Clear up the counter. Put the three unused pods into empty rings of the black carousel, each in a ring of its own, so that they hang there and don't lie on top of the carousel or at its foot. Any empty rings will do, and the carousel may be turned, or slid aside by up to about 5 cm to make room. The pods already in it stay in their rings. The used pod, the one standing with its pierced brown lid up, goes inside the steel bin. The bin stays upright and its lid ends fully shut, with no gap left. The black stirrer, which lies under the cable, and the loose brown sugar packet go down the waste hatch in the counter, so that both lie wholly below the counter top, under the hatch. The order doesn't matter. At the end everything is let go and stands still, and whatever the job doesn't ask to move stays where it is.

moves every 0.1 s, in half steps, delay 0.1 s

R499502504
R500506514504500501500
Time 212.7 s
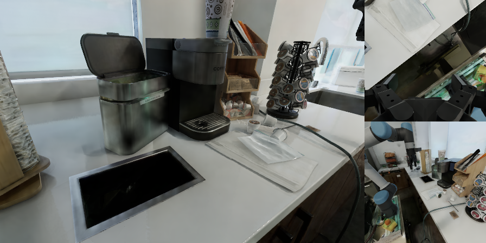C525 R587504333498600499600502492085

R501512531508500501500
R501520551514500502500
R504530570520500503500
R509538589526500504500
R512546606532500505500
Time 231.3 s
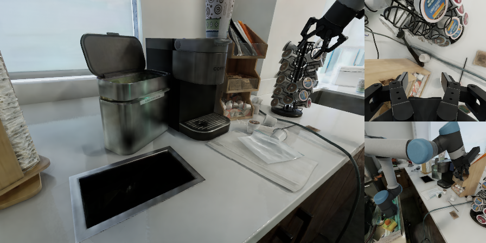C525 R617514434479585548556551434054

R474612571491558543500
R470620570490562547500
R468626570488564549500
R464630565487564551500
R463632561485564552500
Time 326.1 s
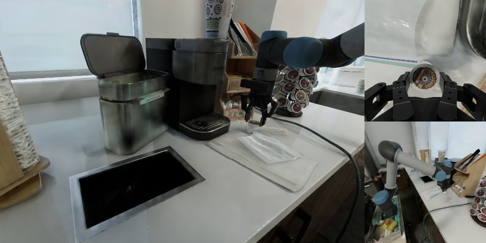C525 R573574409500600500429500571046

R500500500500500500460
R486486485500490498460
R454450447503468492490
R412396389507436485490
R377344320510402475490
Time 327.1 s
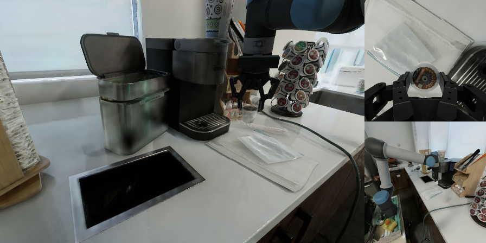C525 R554548380512599509403509523046

R454380320508414475490
R468384322508416475490
R482412357507434481490
R489440399505454485490
R495464434502470490490
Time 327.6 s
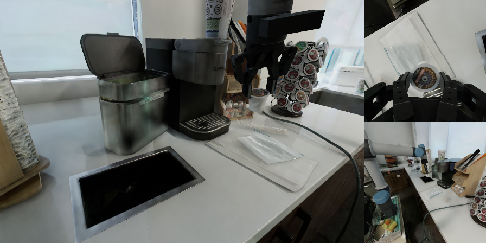C525 R548530354517596520404521481046

R498482463501484494490
R499494482501492496490
R500500490
R501502494
R501504496
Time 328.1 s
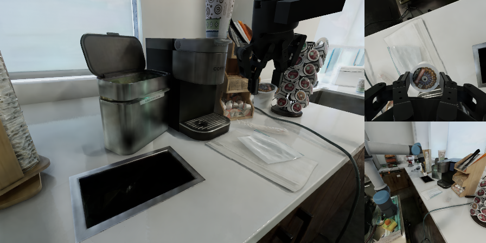C525 R547527349518596522406523475046

hold
hold
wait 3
R495496505
R485488516500496500490
R466476531500494500490
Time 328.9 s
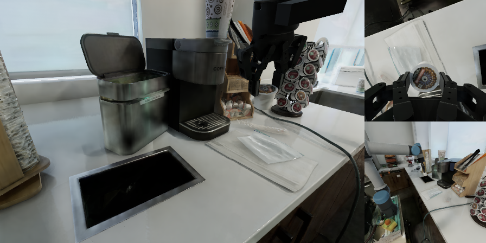C525 R547528349519596522406524474046

R445464549500488498490
R421450570500484498490
R398440586501480496490
R377434601501476494490
R359432610503472492490
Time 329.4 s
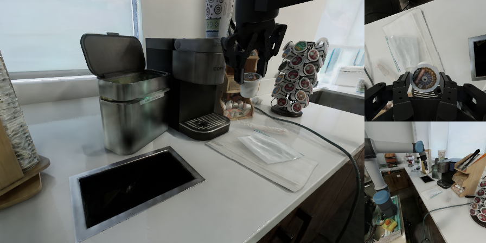C525 R539522357518596524408525469046

R346434615503470492490
R336440616503468492490
R328450614504466490490
R325460608504466490490
R324474600504464490490
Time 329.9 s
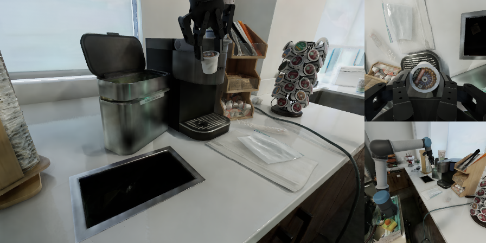C525 R513512376518594528416530454046

R330486588504464490490
R338498578504466490490
R349508565504466490490
R363518551502468490490
R377524540502472490490
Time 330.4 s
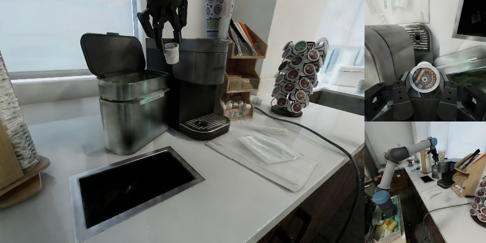C525 R491510387517593533426534442046

R395528531501474492490
R413530521501478492490
R433528515503482494490
R452524508503488496490
R469516505500492498490
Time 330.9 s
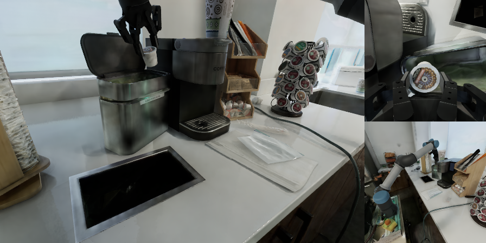C525 R475513392516592536436538433046

R481512503
R489508502
R494506501
R496504501
R496504499
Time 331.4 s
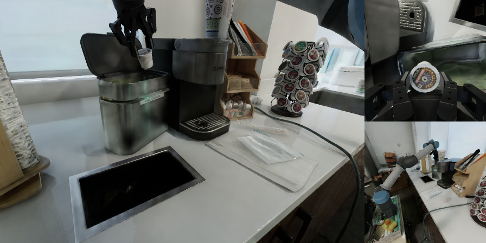C525 R473514392516592537438538432046

R498504500
hold
hold
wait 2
R492558501493494493490
R482680497479482478490
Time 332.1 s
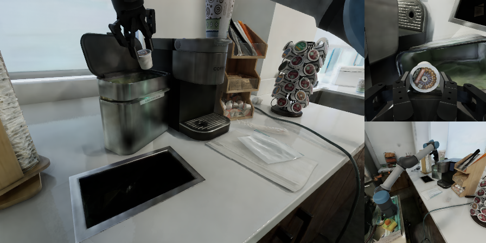C525 R473515392516592536438538431046

R480800486463470465490
R484776487467474470490
R492712486474480477490
R501684482477482480490
R502622486484488487490
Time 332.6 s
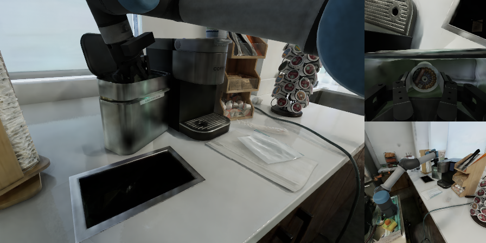C525 R470547391524594526451535420046

R504584490490492490490
R503550494493496495490
R503526496
R500512498
R500506500
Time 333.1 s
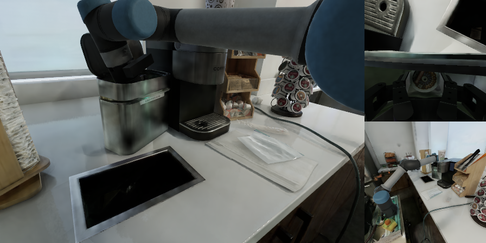C525 R471559389527594522456532416046

hold
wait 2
R500496502
R500496502
hold
R502498500502500500514
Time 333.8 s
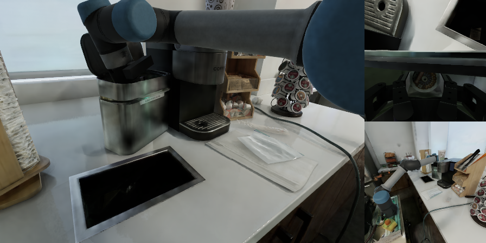C525 R470560389528594521456532416046

R502498500502500500512
R502498500500500500512
R502496500500500500512
R500494500500500500512
R500494500
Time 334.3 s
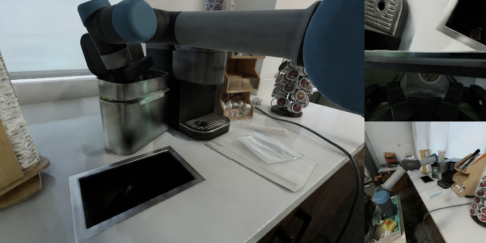C525 R471561389528594521456532416058

R500494500
R500496500
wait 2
R496424510511506508500
R501286520528520523500
R501292518526520523500
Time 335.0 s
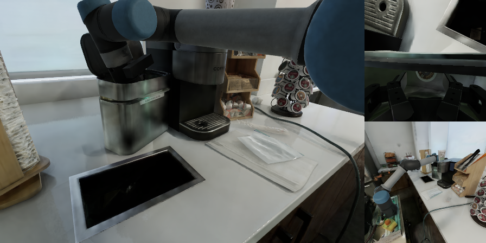C525 R470555390526594523454533417058

R509252516532524528500
R510316510523518520500
R509376506516512515500
R508428503509508508500
R504466501505504505500
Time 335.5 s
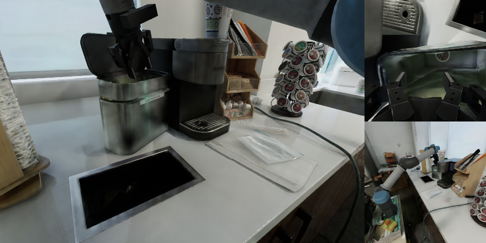C525 R471526392518593533443537427058

R502484500
R502494500
hold
hold
R500506502
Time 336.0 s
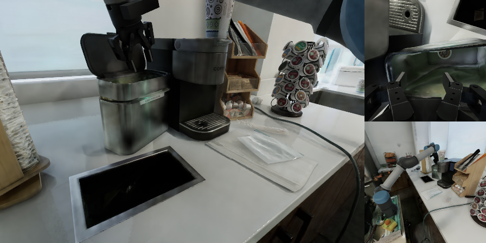C525 R471523392518592534442538428058

R500506500
R500504500
R500504500
hold
hold
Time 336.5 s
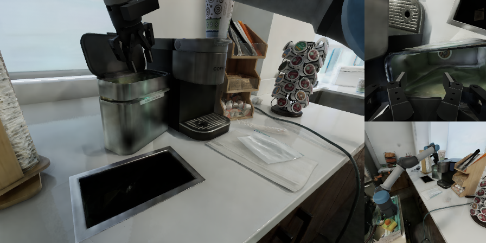C525 R472524392518592534442538428058

hold
R498500500500502500500
R494496499501508504500
R488490500504518511500
R482484499509530520500
R474476498511542528500
R466470496514552537500
R461460493515560545500
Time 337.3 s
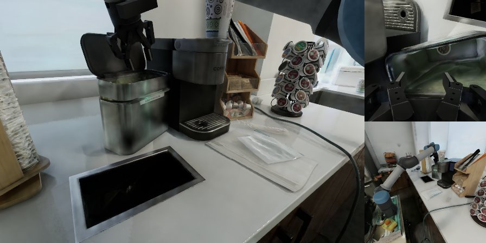C525 R470522392515592535431535436058

R457450491515568551500
R453442490514574557500
R451438488514576561500
R451436488511578563500
R452436486509576563500
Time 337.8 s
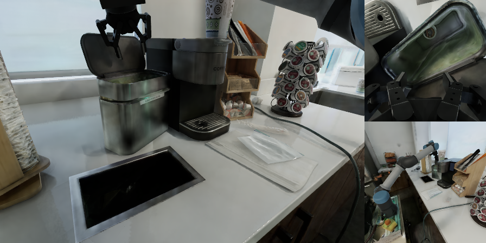C525 R464516392504592539407518468058

R454436486508574562500
R458438485504570558500
R462442485503562553500
R468448486500554547500
R472454487501544541500
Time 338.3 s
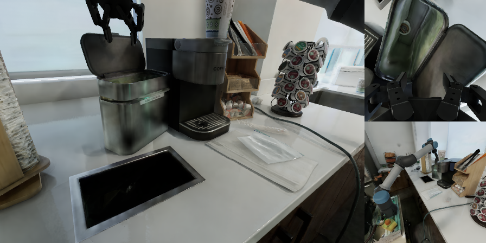C525 R457507390491590543401486509058

R480464488501532531500
R486474489501520520500
R491484492500510512500
R493490493499504506500
R495492493
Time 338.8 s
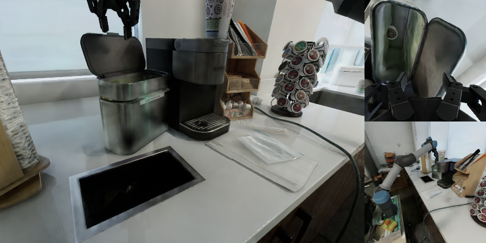C525 R455503390486588545406474522058

R497494493
R497496495
R497498495
hold
hold
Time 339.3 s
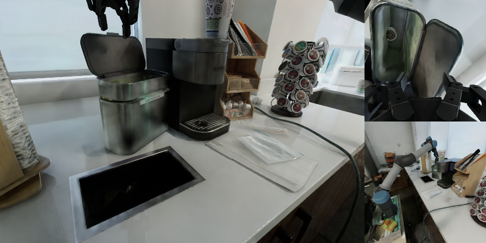C525 R455502389485588545406473522058

hold
hold
R502504502
R502504502
R502504502
R502504502
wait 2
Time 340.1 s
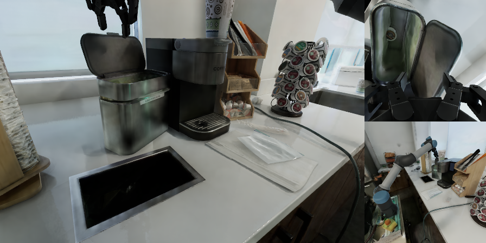C525 R455502389485588545406473522058

R497500504501506504500
R488496510501518516500
R477492516501536531500
R468488523500552545500
R461484526499562555500
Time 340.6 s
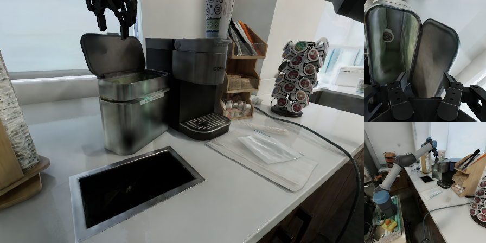C525 R453502390484587546409468528058

R461486528496562556500
R466490522496552548500
R477494516496536534500
R486498510496522522500
R493502507498512512500
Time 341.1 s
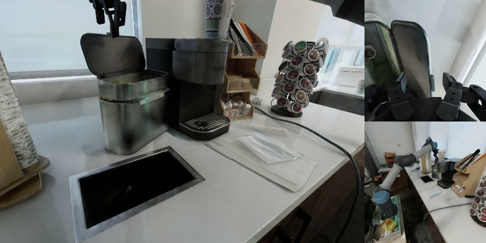C525 R448500393475582551432448552058

R495504503499506506500
R498504502
hold
hold
hold
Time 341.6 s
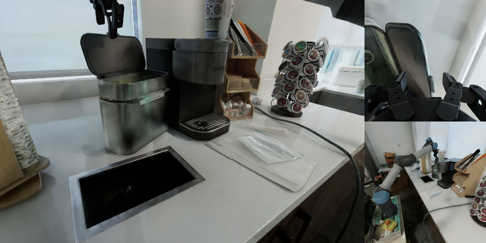C525 R448501394475582551435446554058

hold
hold
R500496500
R500496500
hold
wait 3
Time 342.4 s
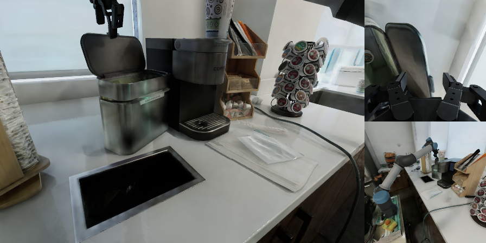C525 R448500394475582551435446554058

hold
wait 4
R497514506
R494524511
R493534515
R491542519
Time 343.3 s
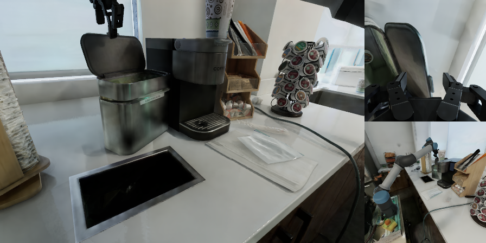C525 R447501394474582552435446554058

R490546521
R490546521
R502536511
R516526499
R526516488
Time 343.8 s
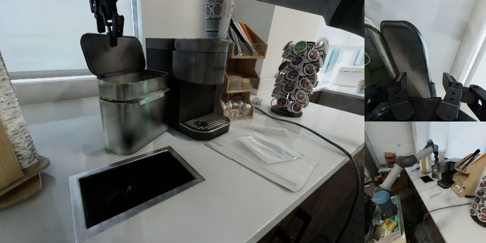C525 R446506397474582552435446554058

R536504482
R541496477
R545494475
R545492475502500502500
R547492476504500503500
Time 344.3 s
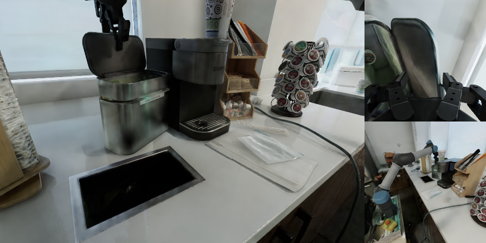C525 R452508394475582551435446554058

R547492476505498505500
R545492477505498505500
R546492480507498505500
R548492482507498507500
R549492484507498507500
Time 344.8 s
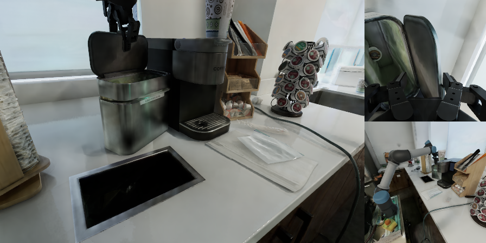C525 R457508391473580553436444552058

R551492487509498508500
R551492487509498508500
R540492491507498507500
R537502488509498508500
R533510487508498510500
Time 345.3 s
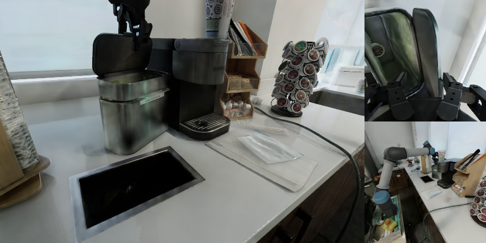C525 R464508390469577556437440549058

R531518485510498510500
R531524483512498512500
R532526481512496512500
R529524483512496510500
R527526484512496510500
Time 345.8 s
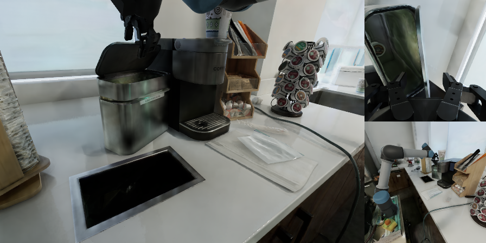C525 R469512387464572559440433545058

R525528486512496510500
R523532486512498512500
R523534486512498512500
R521536485512498512500
R520536487512496512500
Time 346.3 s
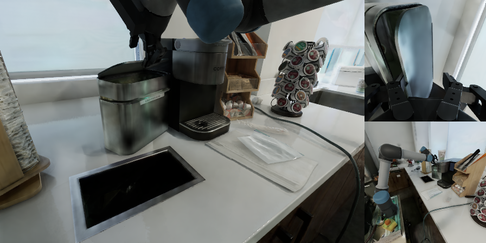C525 R472517386460566563443428540058

R518530489510496510500
R523514484509498508500
R528500478505498505500
R531490475
R533484473
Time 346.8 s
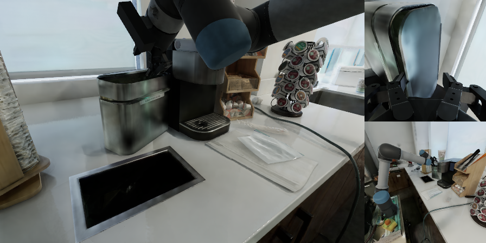C525 R474521384456562565446424536058

R531482473
R526482478
R526480476
R525476474
R527472470
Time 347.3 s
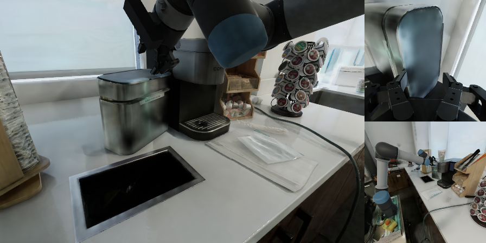C525 R478519380456562565446424535058

R528470466
R528470464
R528470464
R524474468
R519480475
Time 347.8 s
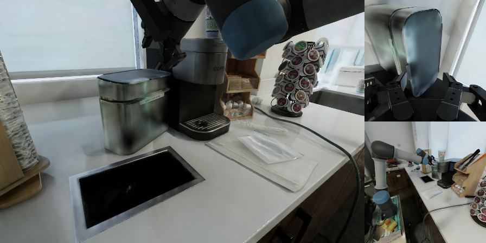C525 R482515376456562565446424535058

R513486482
R508490487
R505494493
R503496494
R503496494
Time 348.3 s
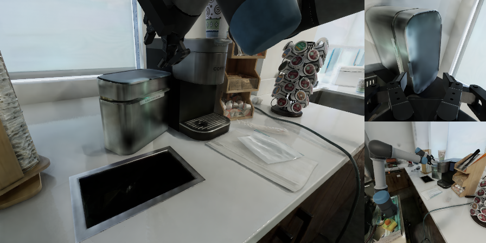C525 R484514374456561565446424535058

R501498496
hold
hold
hold
R500500502500500500527
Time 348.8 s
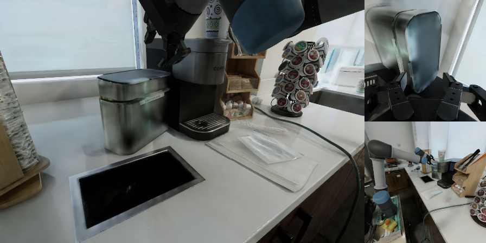C525 R484513373456561565446423535058

R500500502500500500527
R500500502500500500527
R500500502500500500527
R500500502500500500515
hold
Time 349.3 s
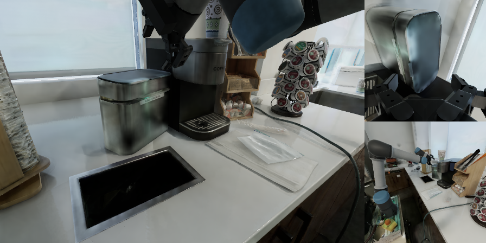C525 R484513373456561565446423535085

hold
hold
hold
hold
hold
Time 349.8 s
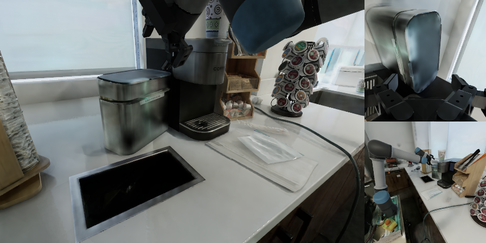C525 R484513374456561565446423535085

hold
hold
hold
hold
hold
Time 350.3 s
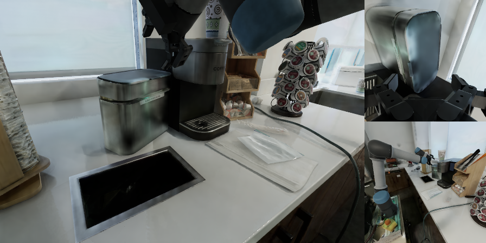C525 R484513374456561565446423535085

hold
hold
hold
hold
hold
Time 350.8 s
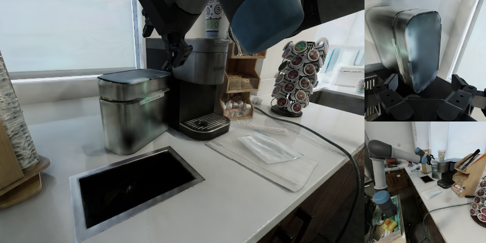C525 R484513374456561565446423535085

done
